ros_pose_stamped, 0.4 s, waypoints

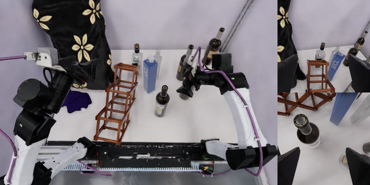R 264 -163 312, 37 78 -51, 91 -41 5, 84. L 213 214 538, 94 -30 16, -33 -93 19, 84. Camera -160 12 968, 49 3 -87, 1 -100 -3
right_pose: {position: {x: 0.2639, y: -0.1630, z: 0.3122}, orientation: {x: -0.722, y: -0.481, z: -0.428, w: 0.253}}
right_gripper: {position: 0.0839}
left_pose: {position: {x: 0.2132, y: 0.2136, z: 0.5378}, orientation: {x: 0.648, y: -0.038, z: 0.737, w: 0.187}}
left_gripper: {position: 0.0844}

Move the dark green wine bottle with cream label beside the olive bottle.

right_pose: {position: {x: 0.2379, y: -0.1488, z: 0.2945}, orientation: {x: -0.723, y: -0.501, z: -0.387, w: 0.278}}
right_gripper: {position: 0.0844}
left_pose: {position: {x: 0.2132, y: 0.2136, z: 0.5378}, orientation: {x: 0.648, y: -0.039, z: 0.737, w: 0.188}}
